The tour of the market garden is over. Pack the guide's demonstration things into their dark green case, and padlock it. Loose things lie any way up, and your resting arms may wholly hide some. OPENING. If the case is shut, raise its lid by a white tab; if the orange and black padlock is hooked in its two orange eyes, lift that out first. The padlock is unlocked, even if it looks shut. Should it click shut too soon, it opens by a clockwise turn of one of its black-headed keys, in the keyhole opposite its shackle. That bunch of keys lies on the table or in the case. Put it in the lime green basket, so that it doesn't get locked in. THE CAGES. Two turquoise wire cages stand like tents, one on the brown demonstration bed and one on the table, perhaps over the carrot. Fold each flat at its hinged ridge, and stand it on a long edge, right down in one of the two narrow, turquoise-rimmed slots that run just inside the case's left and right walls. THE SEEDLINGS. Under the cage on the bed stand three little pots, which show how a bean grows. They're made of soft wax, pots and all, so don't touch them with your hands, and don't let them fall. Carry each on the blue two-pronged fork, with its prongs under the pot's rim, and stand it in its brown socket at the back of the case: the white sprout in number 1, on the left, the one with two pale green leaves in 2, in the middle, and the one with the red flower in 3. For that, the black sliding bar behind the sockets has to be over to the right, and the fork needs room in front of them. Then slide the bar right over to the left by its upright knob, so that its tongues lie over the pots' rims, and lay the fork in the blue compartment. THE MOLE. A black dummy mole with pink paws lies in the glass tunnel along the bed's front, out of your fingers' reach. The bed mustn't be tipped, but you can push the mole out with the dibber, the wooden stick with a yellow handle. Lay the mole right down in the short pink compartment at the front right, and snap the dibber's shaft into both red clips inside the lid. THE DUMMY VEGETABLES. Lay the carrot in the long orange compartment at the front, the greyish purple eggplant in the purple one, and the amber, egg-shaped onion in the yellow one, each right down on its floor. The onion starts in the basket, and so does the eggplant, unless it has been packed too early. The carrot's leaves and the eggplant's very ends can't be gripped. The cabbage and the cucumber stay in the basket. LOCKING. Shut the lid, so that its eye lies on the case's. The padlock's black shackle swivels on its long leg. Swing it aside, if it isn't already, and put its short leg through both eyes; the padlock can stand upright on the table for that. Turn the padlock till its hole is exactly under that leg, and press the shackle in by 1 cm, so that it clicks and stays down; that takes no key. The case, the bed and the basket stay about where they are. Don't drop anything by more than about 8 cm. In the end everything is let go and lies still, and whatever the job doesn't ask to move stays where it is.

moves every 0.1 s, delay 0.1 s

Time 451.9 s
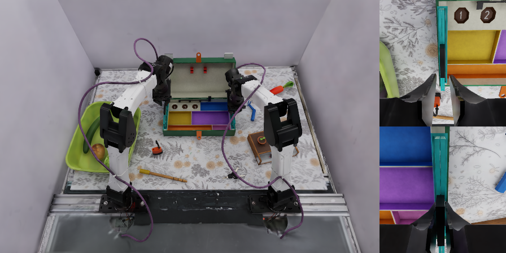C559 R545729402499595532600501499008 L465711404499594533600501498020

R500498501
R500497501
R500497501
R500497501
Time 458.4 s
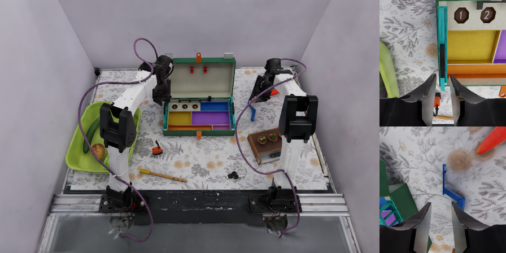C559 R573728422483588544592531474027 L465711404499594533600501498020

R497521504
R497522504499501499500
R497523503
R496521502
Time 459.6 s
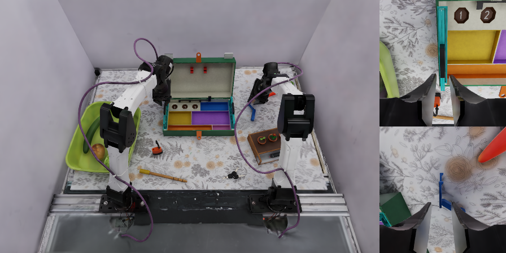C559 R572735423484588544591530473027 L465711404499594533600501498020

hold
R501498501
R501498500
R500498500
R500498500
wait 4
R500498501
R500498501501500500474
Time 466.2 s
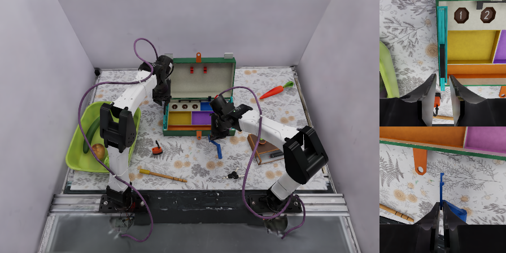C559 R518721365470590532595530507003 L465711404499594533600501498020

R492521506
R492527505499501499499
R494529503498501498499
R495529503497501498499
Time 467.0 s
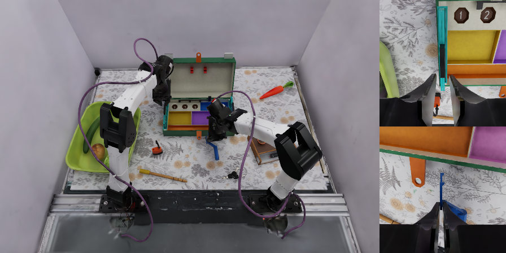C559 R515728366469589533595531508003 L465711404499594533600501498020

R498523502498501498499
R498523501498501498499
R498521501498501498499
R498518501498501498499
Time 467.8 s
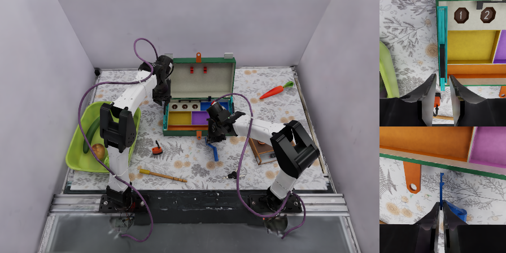C559 R515733366469589533595531508003 L465711404499594533600501498020

R499506501
R498500502
R498497502
R499497502
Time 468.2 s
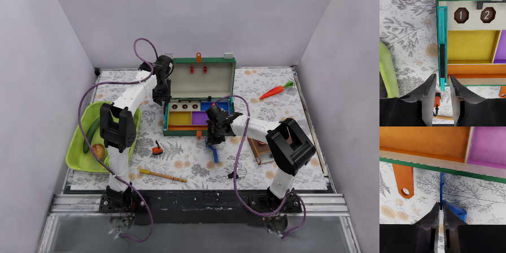C559 R515736366470590531595529506003 L465711404499594533600501498020

R499498502
R499498502
R499498502
R499498502
R499498502
R499498502
R499498502
R499498501
hold
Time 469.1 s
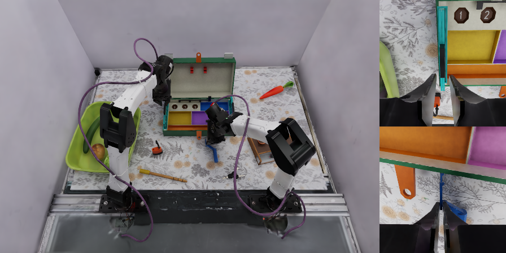C559 R515735366470590532595529506003 L465711404499594533600501498020

hold
hold
hold
R501500499500500499526
R501500499500500499526
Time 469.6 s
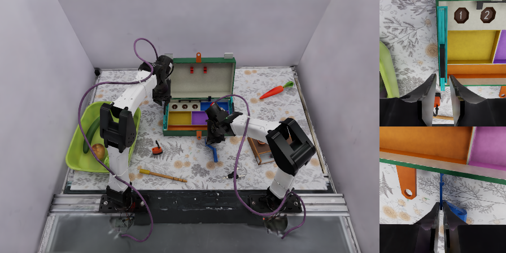C559 R515735367470590532595530506004 L465711404499594533600501498020

R501500499500500499522
hold
hold
R501501498
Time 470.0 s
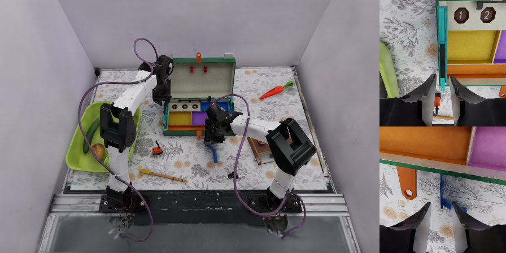C559 R515735367470590532595529506028 L465711404499594533600501498020

hold
hold
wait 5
R503490496 L513498493500500502507
R507480493 L526496486500499505507
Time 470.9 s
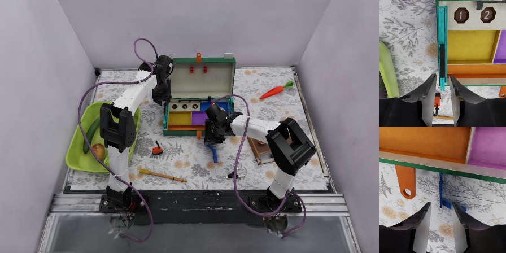C559 R515735366471590532596529506028 L465711404499594533600501498021

R508476492 L528496484500498506505
R507473494 L534496480501497507500
R505474497502500502500 L532500479501495508500
R506479497 L530503477501494509500
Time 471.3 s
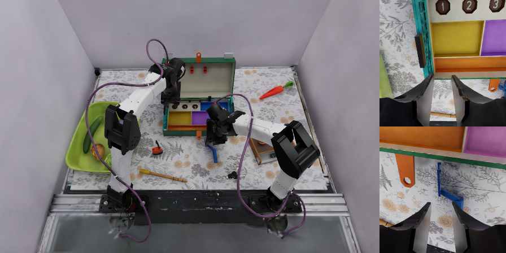C559 R517732364472591531596528506028 L475709400498594535600504495026

R518479499 L531508475503494509500
R530475501 L531514473505494509500
R538471502 L528519473506494509500
R544471504 L525522472507494509500
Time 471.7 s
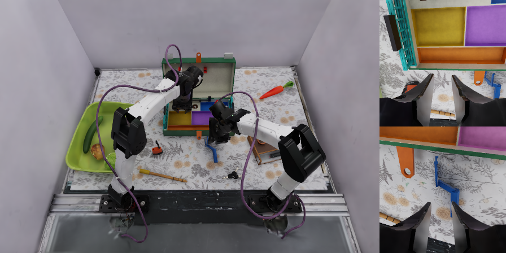C559 R521726364472591532596528505028 L487709391491592538599511496026

R544475501 L525518475509494508500
R543479498499496501500 L526515477512495507500
R542479497499496501500 L527514477513495506500
R542477497499495501500 L526516476513495507500
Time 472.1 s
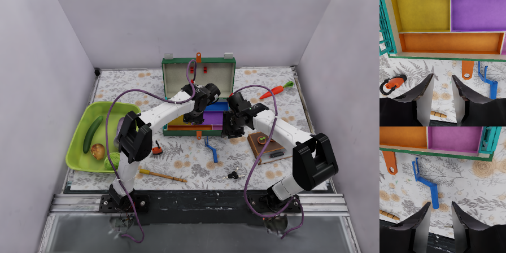C559 R535719366473590533596527503028 L497715380485589543598518496026

R541474498500495502500 L526516476513495507500
R540473499500495502500 L526518477512495507500
R539474498500495502500 L525524476512495509500
R539475497500495502500 L524526476511495509500
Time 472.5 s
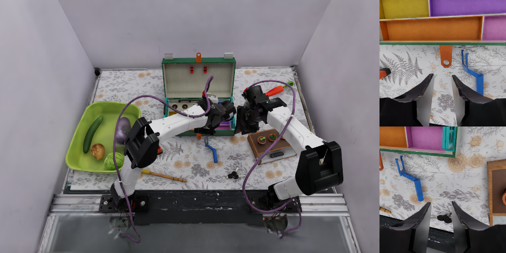C559 R548713368474591533596527502028 L507717371483584552598522497026

R539476497500494502500 L522521478511495509500
R537476496500494502500 L519514482511495508500
R532478496500494502500 L514509486511495507500
R524482495500494503500 L507507490510495507500
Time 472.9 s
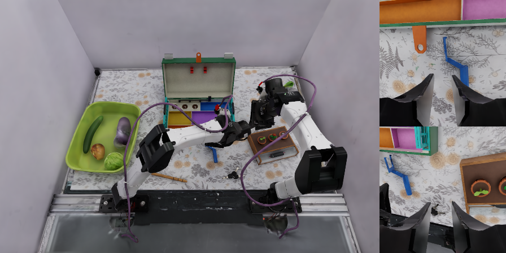C559 R561706369474591533596526502028 L517724362479579558597526499026

R518487494499495503500 L499506495507496507500
R515490494499495503500 L494504500506496506500
R512492496499496503500 L492502504505497506500
R510493498499496503500 L492502505504497505500
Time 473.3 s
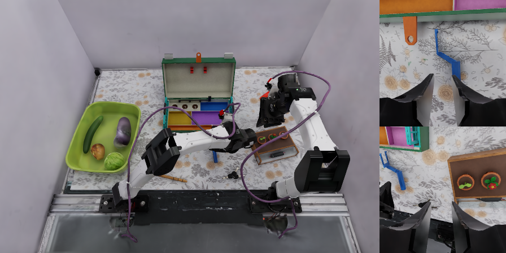C559 R568701368474591533596526504028 L520725359477576561596527502026

R508495498499497503500 L493502504504498505500
R507496499499497504500 L493502504504498505500
R507496499499498504500 L494503503503499505500
R507496499499498504500 L496502502502499504500
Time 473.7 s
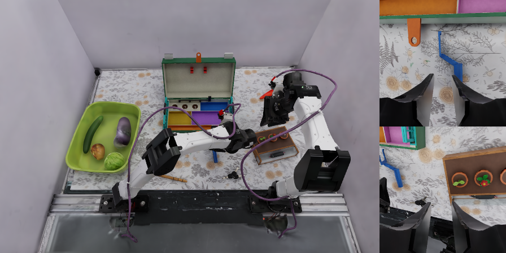C559 R571700368474591533596526505028 L519725360475574562596529504026

R505497500499498504500 L498501501
R502498499499498504500
R500499499499498504500
R499499499500498504500
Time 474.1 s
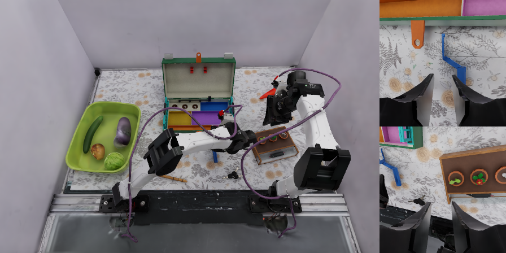C559 R573699368474591532596526506028 L518726360472572563595532505026

R499499499500499504500
R499499500500499503500
L499506504
L497511508501500499500
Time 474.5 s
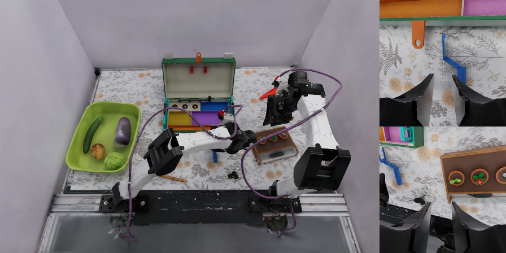C559 R573699368472590532596528506028 L518726360472572563595532505026

L496515511
L495514509
L496511511502500500500
L495509513
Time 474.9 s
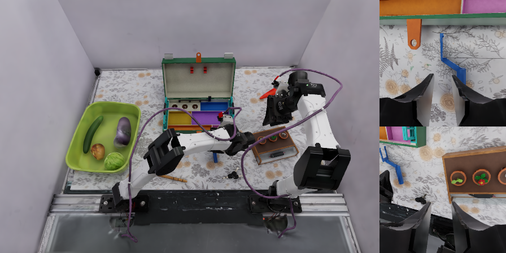C559 R573699368470590532595529507028 L518729361472572563595532505026

L494509514
L492511513
L492511513
L492512512501500502500
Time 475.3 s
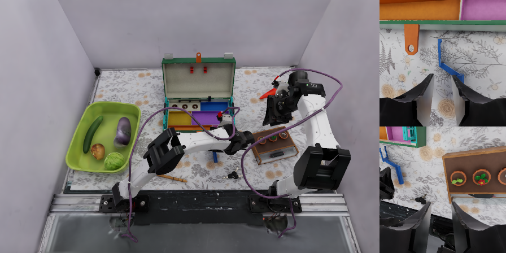C559 R573699368470590532595529507028 L518731363473572564595530507026

L492511511
L493508509
L493508508
L493507507
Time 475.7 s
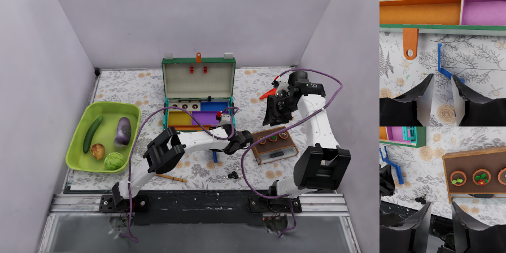C559 R573699368470590532595529507028 L517732364473571565595530507026

L493506506
L493507506
L493506506
L494506505
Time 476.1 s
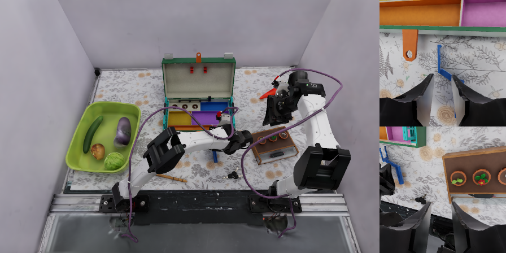C559 R573699368470590532595529507028 L517733365473571565595530507026

L496504503
L498503501
hold
hold
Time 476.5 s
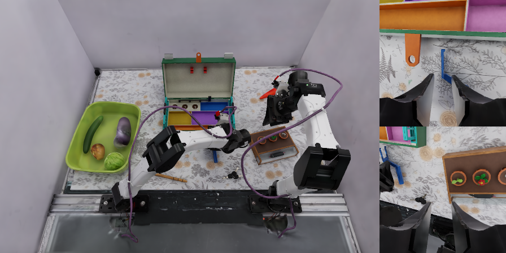C559 R573699368470590532595529507028 L515734366472571565595532507026

hold
L501500499500500500473
L501500499500500500473
L500500499500500500483
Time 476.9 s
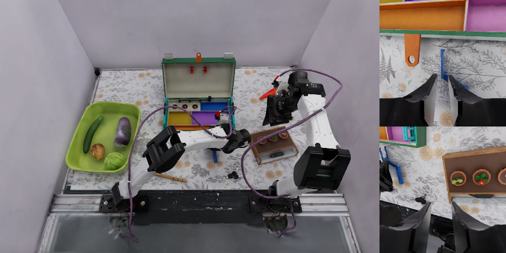C559 R573699368470590532595529507028 L515734366472571565595532507010

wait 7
L500485499
L500470499
L501465500
L502456501
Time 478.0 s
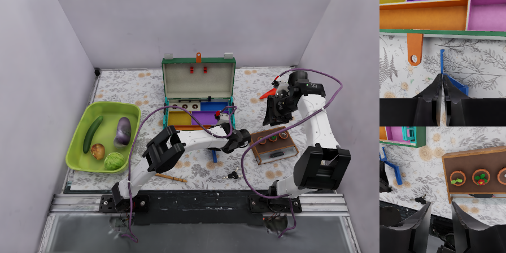C559 R573699368471590532596529507028 L515732366471570565594533506003

L500453500
L498452500501499496498
L497452502501498493498
L494458505501496486498
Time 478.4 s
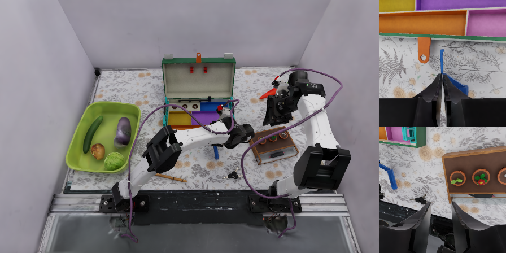C559 R573699368471590532596529507028 L516724366471570565594533506003

L492459509502494478498
R484499500500500506505 L492460513503493471498
R469497499500499512505 L495464515503492467498
R468497499501499513500 L505472512502494471498
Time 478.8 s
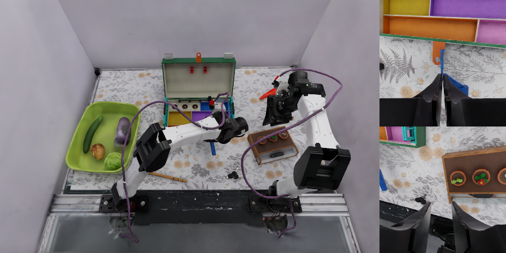C559 R573698368470590532595530506030 L510717369475572564596524512003

R458497499501498517506 L511478510502496472498
R452497497501498519506 L512482509501496472498
R449497496501498520500 L509483507501496473498
R446494495502498522506 L508476511502495470498
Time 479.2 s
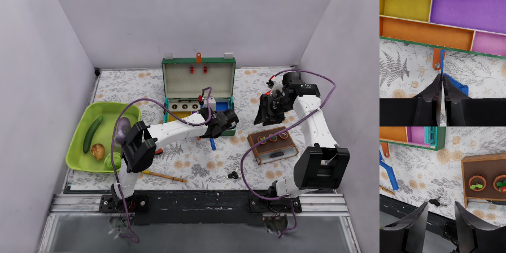C559 R563698369459586531591541507036 L508715371484575564598507516003

R445491496503499523506 L510471513503495469498
R447489497503499523505 L511471511503495469498
R445488498503499524500 L511471512503496469498
R446488498503498524500 L512473511503496470498
